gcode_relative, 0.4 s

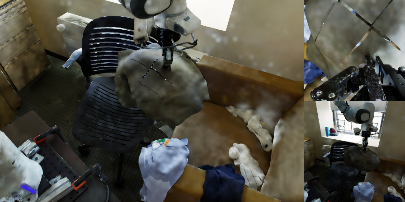R 552 -134 521, 0 0 -100, 73 68 0, 9. Camera 71 -502 1070, 47 42 -78, 67 -74 0

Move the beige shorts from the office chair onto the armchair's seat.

G91 G1 X27.3 Y-39.9 Z-4.3 A-0.1 B-0.3 C-4.4 S0.0
